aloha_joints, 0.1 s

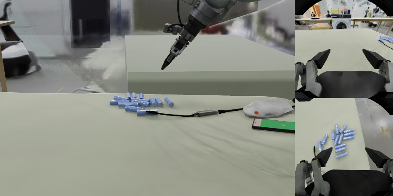R joints -7 31 -33 77 97 -41 28, 658 -439 123, 57 -7 -82, -13 -99 0, 98. L joints 100 -73 -29 -129 -13 13 -2, 415 207 170, 95 -15 -27, -15 -99 2, 98. Camera 627 888 364, 6 -97 -25, -100 -7 0
[1.748, -1.267, -0.512, -2.259, -0.226, 0.219, -0.041, 1.00, -0.120, 0.540, -0.585, 1.338, 1.684, -0.713, 0.489, 1.00]

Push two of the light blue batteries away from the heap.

[1.748, -1.267, -0.512, -2.259, -0.226, 0.219, -0.041, 1.00, -0.120, 0.540, -0.585, 1.338, 1.684, -0.713, 0.489, 0.96]
